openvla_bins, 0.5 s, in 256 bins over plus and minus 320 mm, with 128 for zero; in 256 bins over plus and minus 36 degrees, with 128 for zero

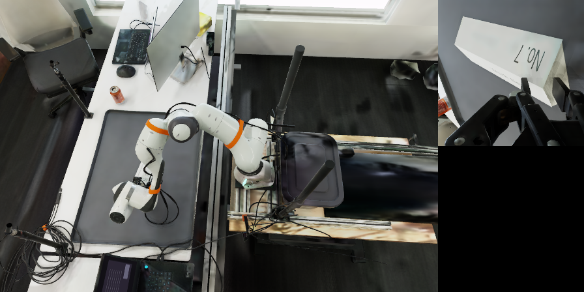R -434 194 1532, 2 -33 94, -21 92 33, 32. Camera 1481, 0 -46 -89

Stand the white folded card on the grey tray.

125 132 104 128 128 128 94
